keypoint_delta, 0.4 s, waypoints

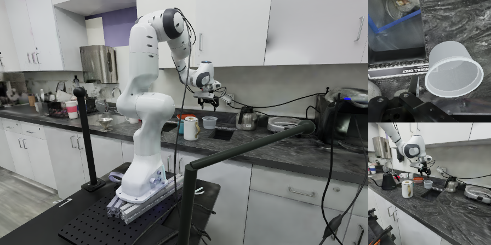R 176 228 1198, 13 92 36, -87 -7 48, 88. Camera 389, 0 26 97, 100 0 0

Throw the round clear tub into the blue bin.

R526522525506496511509492515
